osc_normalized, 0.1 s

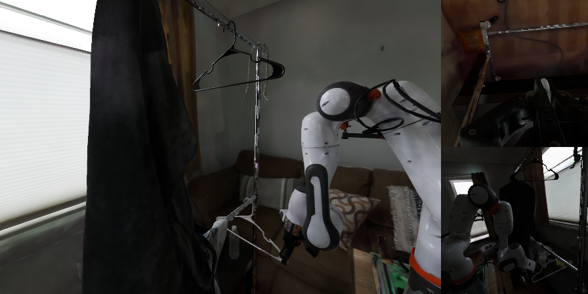R 388 -81 251, 19 -3 -98, 11 99 -1, 6. Camera 216 601 854, 58 -79 -17, -81 -59 -1

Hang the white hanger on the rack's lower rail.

[0.030, -0.005, -0.001, 0.000, 0.000, 0.000, 1.00]
